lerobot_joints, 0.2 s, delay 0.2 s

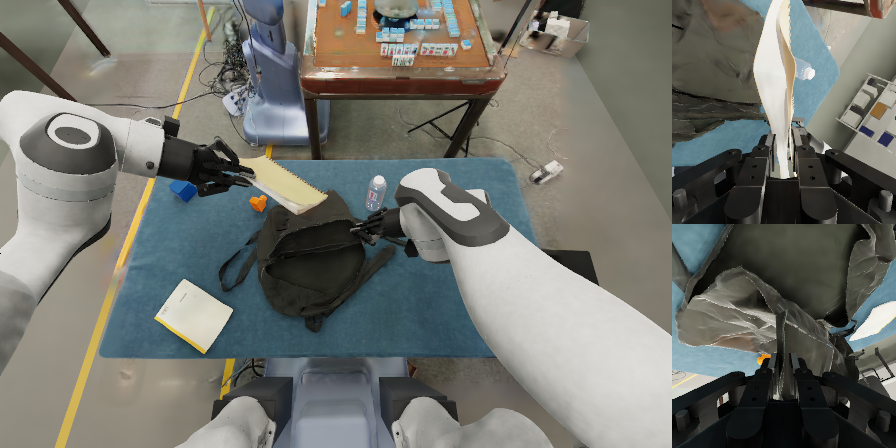R joints 48 4 -43 -138 71 128 32, 500 -71 203, 13 73 -67, -85 43 30, 10. L joints 25 -4 -12 -117 -52 101 -52, 542 184 405, 12 -75 -65, 54 -50 67, 14. Camera 225 -18 890, 39 1 -92, 0 -100 -1
{"right_j1.pos": 47.9, "right_j2.pos": 3.6, "right_j3.pos": -42.6, "right_j4.pos": -137.6, "right_j5.pos": 71.2, "right_j6.pos": 128.4, "right_j7.pos": 31.7, "right_grip.pos": 12, "left_j1.pos": 24.7, "left_j2.pos": -4.4, "left_j3.pos": -12.1, "left_j4.pos": -117.2, "left_j5.pos": -51.7, "left_j6.pos": 101.4, "left_j7.pos": -52.0, "left_grip.pos": 16}

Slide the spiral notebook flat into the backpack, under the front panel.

{"right_j1.pos": 47.9, "right_j2.pos": 3.6, "right_j3.pos": -42.6, "right_j4.pos": -137.6, "right_j5.pos": 71.2, "right_j6.pos": 128.4, "right_j7.pos": 31.7, "right_grip.pos": 1, "left_j1.pos": 25.2, "left_j2.pos": -20.4, "left_j3.pos": -11.4, "left_j4.pos": -131.5, "left_j5.pos": -52.9, "left_j6.pos": 100.6, "left_j7.pos": -59.8, "left_grip.pos": 0}
